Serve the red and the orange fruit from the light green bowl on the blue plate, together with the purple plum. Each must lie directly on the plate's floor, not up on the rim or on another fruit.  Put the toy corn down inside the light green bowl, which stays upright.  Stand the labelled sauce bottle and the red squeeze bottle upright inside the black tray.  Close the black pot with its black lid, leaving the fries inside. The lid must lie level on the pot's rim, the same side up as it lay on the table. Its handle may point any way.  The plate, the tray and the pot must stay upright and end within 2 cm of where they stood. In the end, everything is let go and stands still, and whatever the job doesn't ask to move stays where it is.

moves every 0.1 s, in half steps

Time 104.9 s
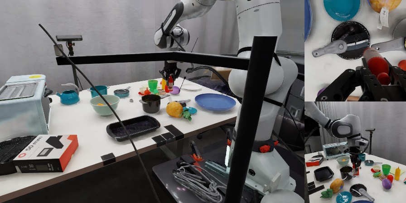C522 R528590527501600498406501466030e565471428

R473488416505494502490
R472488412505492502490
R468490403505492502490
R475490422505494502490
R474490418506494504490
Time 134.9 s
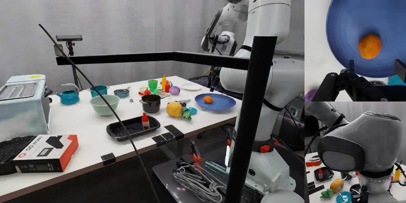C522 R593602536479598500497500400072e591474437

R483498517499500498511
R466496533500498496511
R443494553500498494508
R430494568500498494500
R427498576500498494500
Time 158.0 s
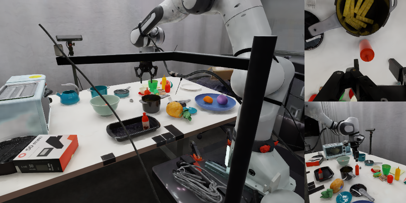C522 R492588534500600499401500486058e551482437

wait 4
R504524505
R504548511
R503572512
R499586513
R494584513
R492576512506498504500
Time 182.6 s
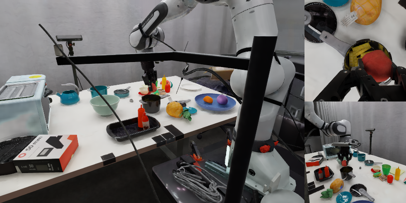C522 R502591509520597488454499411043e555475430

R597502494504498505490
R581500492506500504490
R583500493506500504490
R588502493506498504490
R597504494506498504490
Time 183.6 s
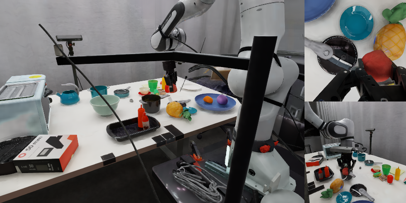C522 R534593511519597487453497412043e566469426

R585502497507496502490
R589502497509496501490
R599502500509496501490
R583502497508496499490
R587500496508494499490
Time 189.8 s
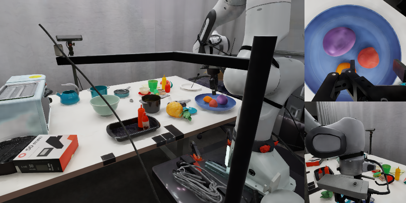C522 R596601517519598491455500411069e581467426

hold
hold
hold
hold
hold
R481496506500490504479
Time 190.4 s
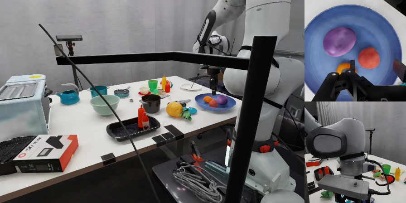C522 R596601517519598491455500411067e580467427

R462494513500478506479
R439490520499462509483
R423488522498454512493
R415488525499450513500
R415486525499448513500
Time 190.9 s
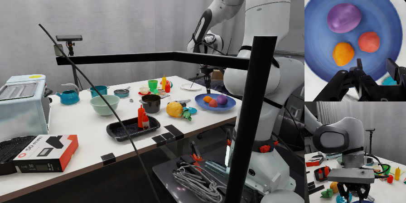C522 R585599521518598494477499403048e579467427

R415488525498448516500
R413488524498450516500
R413490524498450516500
R413490524496450517500
R412492526496448517500
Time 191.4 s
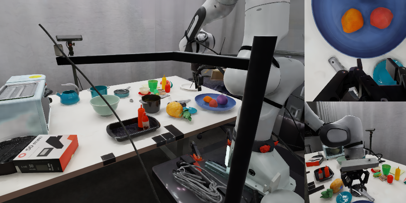C522 R570596525514599499509498400048e577468427

R413492526496448517500
R413492526496448517500
R415490523496450517500
R436494517495464515500
R442494517496468512500
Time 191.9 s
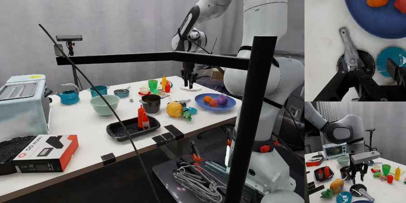C522 R557594530508600501537498407048e574469429

R448496514496470512500
R449496514496470512500
R454496510496476512500
R460498507496478512500
R464498508496482510500
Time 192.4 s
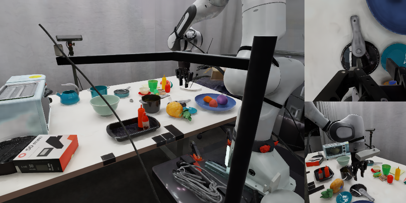C522 R550593532505600501551498414048e573470431

R468498506496484510500
R468498506496484510500
R470498505496484510500
R469498504496486510500
R473498502497488510500
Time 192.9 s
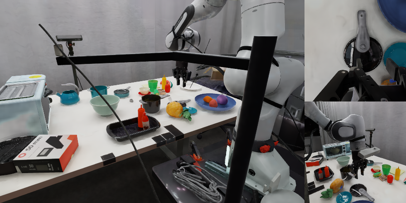C522 R547593533504600501558498418048e573471432

R479500502497492510500
R483500500497494510500
R487500499497496510500
R487500499497496510500
R487500499497498510500
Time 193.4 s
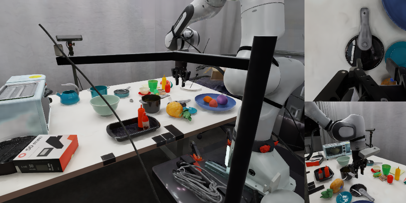C522 R545593534503600501560499420048e572471432

R491500499498498507500
R496500500
hold
hold
hold
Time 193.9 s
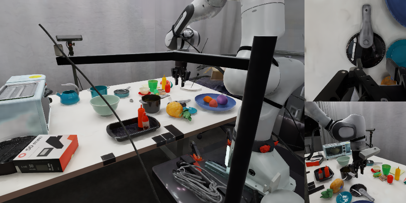C522 R544593533500600500560500420048e573472433

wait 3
R516516513
R534532525
R550548540
R559560552500498500500
R560566558
R541550548
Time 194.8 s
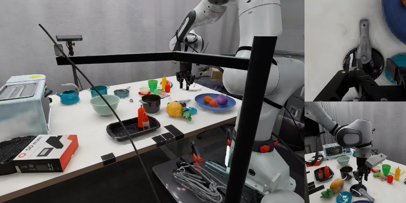C522 R554601539500600498561498421048e574476439

R530558542
R523564536
R521570532
R518560529
R513556523
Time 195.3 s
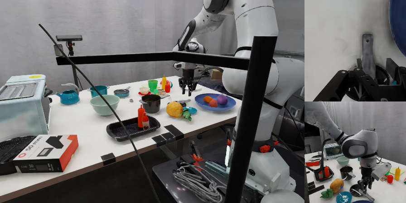C522 R558612543500600497561498421048e575482446

R506548519
R501540514
R501534513
R501528513
R501520513506498500500
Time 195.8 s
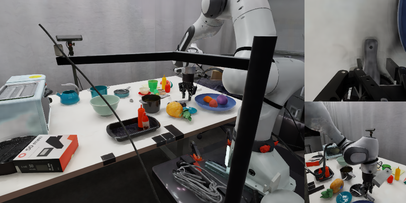C522 R559619543500600497561498421048e575485450

R500518511506498500500
R502516510
R501518508
R501520508
R501518508
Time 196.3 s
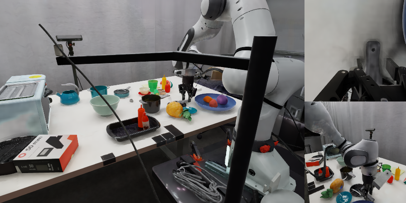C522 R559623544500600498561499421048e574487451

R501512508
R501506508
R502502510
R502500510
R502502506
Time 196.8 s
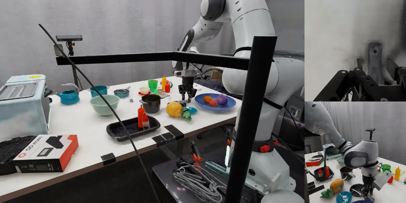C522 R559624545499600499561500421048e574488452

R501502504
hold
hold
hold
hold
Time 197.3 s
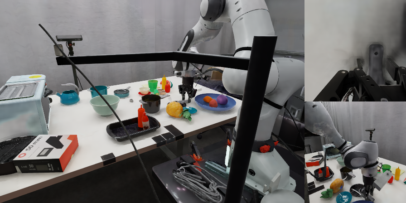C522 R559624545500600500562500421048e574488452

hold
hold
R501500497500500500460
R501500497500500500460
R501500497500500500460
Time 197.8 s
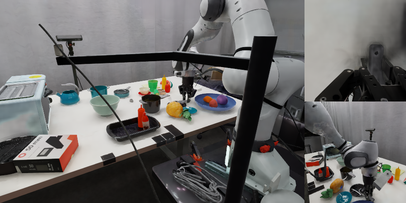C522 R559624545500600500562500421030e574488452

R500494496498500501466
R500496494498500501475
R500496494498500501475
R500496494498500501475
R500496494
R500496494
R500496494
R500496494
R506494504
R512492515
R520490522
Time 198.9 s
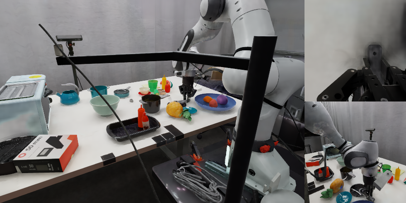C522 R559623546500600500562500421026e574488452

R523488532
R521482531
R515480526
R508472520
R503462514
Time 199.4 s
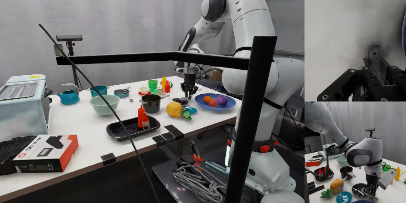C522 R562620549500600501562501421026e575487452

R501432508
R502404506
R501398502
R502402499
R503434497
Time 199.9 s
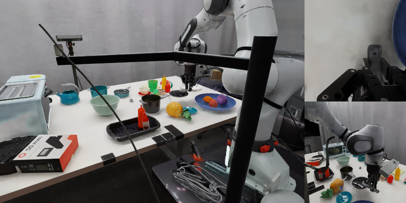C522 R562605551500600501562501421026e576483447

R503466497
R503488497
R503500497
R503502497
hold
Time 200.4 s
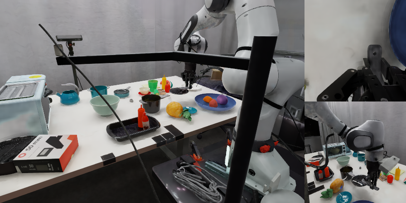C522 R562602550500600500562500421026e576481446

hold
hold
hold
hold
R500500504
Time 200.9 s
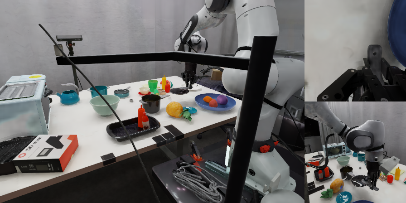C522 R563602550499600499562500421026e577481446

R500500504
R500500504
R487488490500514500490
R475478475500530500490
R462470457500544500490
R451462442500552500490
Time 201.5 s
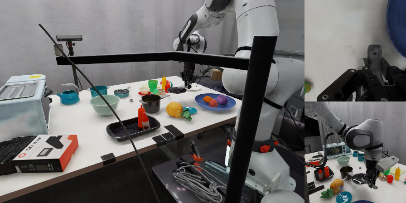C522 R559601549499600499551500414026e576480444

R445462427500558500490
R449464419502560499490
R452468416503560501490
R456472416503560501490
R458474420504560500490
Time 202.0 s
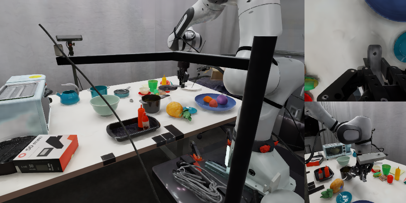C522 R548595537499600498519498402026e573474436

R457478424505562502490
R456480427507562502490
R456482427507562502490
R456484427507562502490
R454484428507562502490
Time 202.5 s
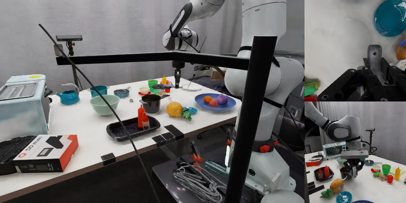C522 R539593526499600498487498401026e571469428

R455482430508560503490
R455482430508560503490
R457482429508562503490
R457482429508562503490
R455482430508562503490
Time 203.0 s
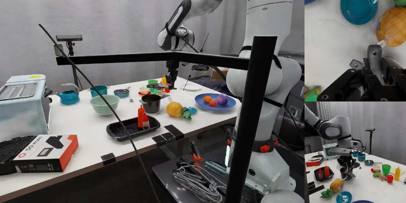C522 R528590513498600499450498413026e571465420

R455484430507560502490
R455484430507560502490
R456486432507560502490
R456490433509560501490
R458494433509558501490
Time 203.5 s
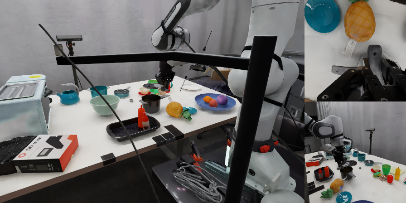C522 R518589502498600499424498434025e571463413

R458510433509546501490
R459522435509534501490
R471524449508522499490
R487534468508514499490
R501540487508508499490
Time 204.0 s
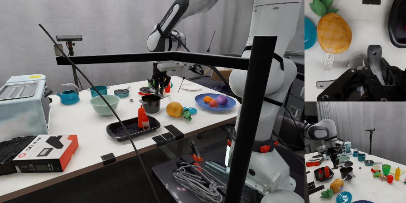C522 R510592491497600500413498451025e570462411

R507544497508506499490
R507544502508504499490
R504540505508504499490
R504530505508504499490
R504526505508502499490
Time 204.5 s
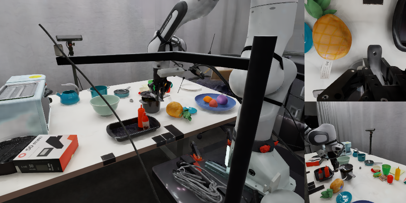C522 R510599490497600500412498452025e568463413

R504524505508502499490
R503524503508502499490
R503524503506502500490
R503522503506504500490
R503516503506504500490
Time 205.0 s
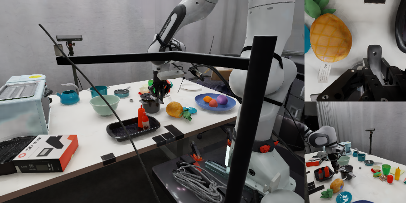C522 R510602490498600501412498452025e567464415

R503512503506504500490
R503506503508502499490
R503504503508502499490
R503504503508502499490
R503504503506504500490
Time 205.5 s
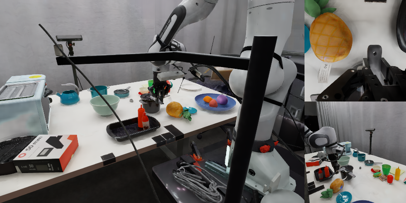C522 R510603491498600502412499452025e566464416

R504504500504502500490
R504504499
hold
hold
hold
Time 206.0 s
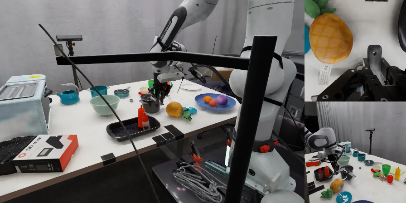C522 R510604491498600503412500453025e566464415

hold
hold
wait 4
R500496500500500500515
R500496500500500500515
R500498500500500500515
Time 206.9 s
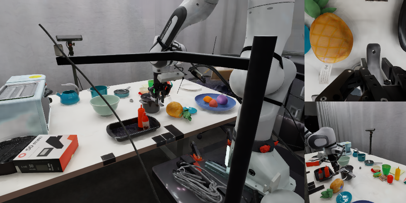C522 R510603491498600504412500453033e566464415

R500498500500500500507
hold
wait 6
R502476499
R502448499
R501412519
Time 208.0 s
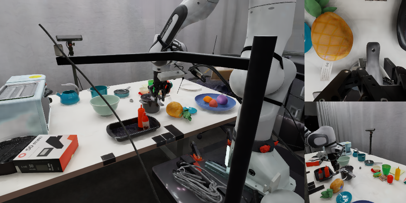C522 R510600491497600504412500453041e568464414

R502384538
R500396565500506500522
R499422584500510500522
R500454592499514498518
R499484600499518498508
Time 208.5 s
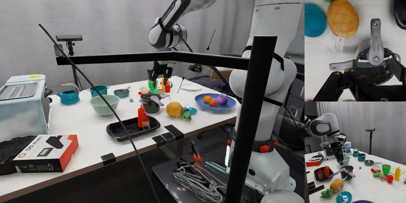C522 R511583502496600507409500458062e571462410

R494504605499520498500
R490518611499520496500
R489524614499520496500
R488524617499520496500
R488524617497520499500
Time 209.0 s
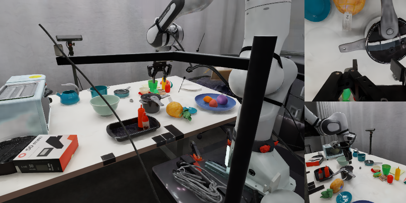C522 R511583520497600509405500469062e566466420

R490522616497520499500
R490522616499520498500
R488522617499522498500
R487524615497522499500
R487524615497520499500
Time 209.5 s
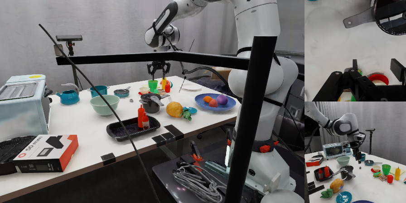C522 R511584539499599512402501482062e561474432

R487526615498520501500
R486526615498520501500
R486526615498522501500
R483528614498522501500
R482528612497522503500
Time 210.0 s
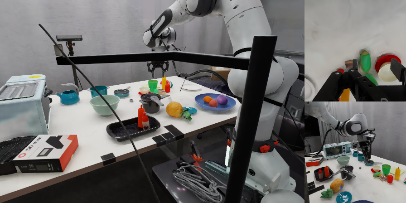C522 R511585557501599514400502495062e557484443

R481528604497520503500
R483528593498516505500
R482528578498514505500
R481526561496512506500
R481524550496510506500
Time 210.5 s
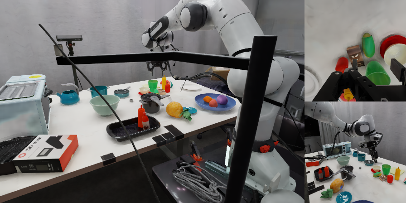C522 R511587571503599516400502504062e554496452

R482522542496508506500
R484522536494508507500
R487522531494506507500
R488522529494506507500
R489524526496506506500
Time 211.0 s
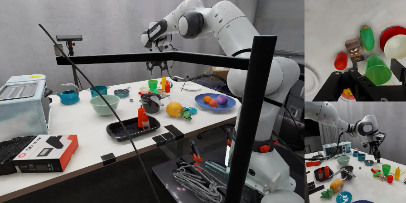C522 R510587577503599516400502507062e553503456

R489524526496506506500
R488524520493504505500
R490522513493504505500
R490522508494502507500
R491520504494502507500
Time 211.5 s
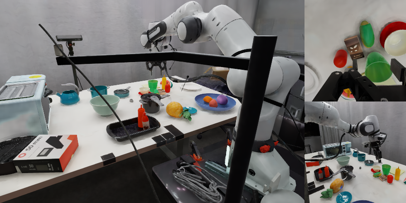C522 R510587579504599516400502509062e552507458

R492520501494502507500
R492520501494502507500
R493516503495500504500
R495512504
R497504503
